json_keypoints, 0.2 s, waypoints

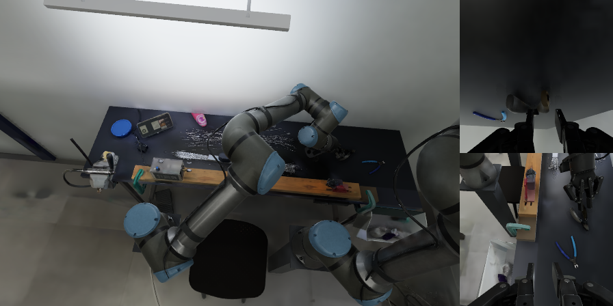R 300 -703 241, -4 50 -87, 100 8 0, 26. L 448 -463 36, 28 -69 -67, 93 37 0, 31. Camera -176 13 1028, 48 3 -87, 9 -100 2
{"right": {"points": [304.6, -762.5, 344.7, 276.7, -704.5, 240.8, 322.6, -700.6, 240.9]}, "left": {"points": [415.3, -379.9, 116.4, 472.0, -453.1, 35.9, 424.8, -472.0, 36.0]}}

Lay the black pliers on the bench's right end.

{"right": {"points": [304.6, -762.7, 344.6, 276.8, -704.5, 240.8, 322.6, -700.7, 240.9]}, "left": {"points": [412.4, -366.3, 169.6, 473.7, -437.9, 89.4, 417.6, -460.4, 89.4]}}
